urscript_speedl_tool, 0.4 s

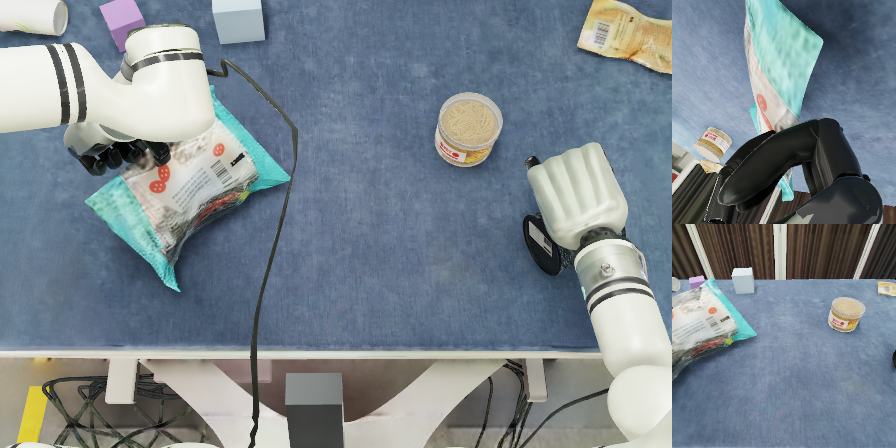R 263 725 333, 3 99 12, -41 -10 91, 96, tips -35 74 132, -45 158 134, -44 80 83, -55 83 62, -71 78 51. L -215 737 403, 56 82 13, -72 40 58, 10, tips 19 98 104, 48 112 134, 49 78 90, 57 81 65, 73 78 54. Camera 850, 0 92 40, 100 0 0

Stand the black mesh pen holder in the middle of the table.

speedl(in_tool([-0.017, -0.024, 0.009, 0.25, -0.33, -0.02]), a=5) # right
rq_move(0) # right
set_thumb([0.000, 0.000, 0.000]) # right
set_index([0.000, 0.000, 0.000]) # right
set_middle([0.000, 0.000, 0.000]) # right
set_ring([0.000, 0.000, 0.000]) # right
set_little([0.000, 0.000, 0.000]) # right
speedl(in_tool([0.009, 0.033, -0.063, -0.22, 0.14, 0.64]), a=5) # left
rq_move(255) # left
set_thumb([0.000, 0.000, 0.000]) # left
set_index([0.000, 0.000, 0.000]) # left
set_middle([0.000, 0.000, 0.000]) # left
set_ring([0.000, 0.000, 0.000]) # left
set_little([0.000, 0.000, 0.000]) # left
